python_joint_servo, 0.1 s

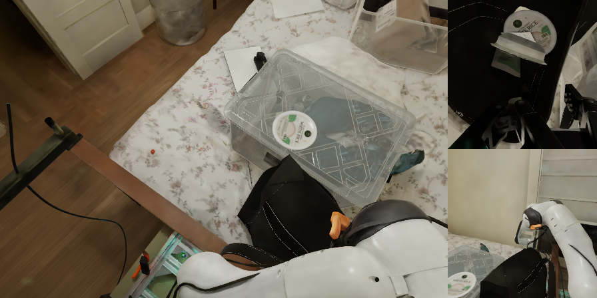R joints -32 46 -23 -108 44 79 -20, 337 -195 124, -3 94 -34, 87 19 45, 44. Camera 84 53 965, 35 24 -91, 57 -82 0
arm.servo_j([-0.552, 0.797, -0.399, -1.887, 0.768, 1.376, -0.358])
arm.gripper.move(0.044)

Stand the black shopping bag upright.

arm.servo_j([-0.541, 0.759, -0.403, -1.940, 0.768, 1.421, -0.384])
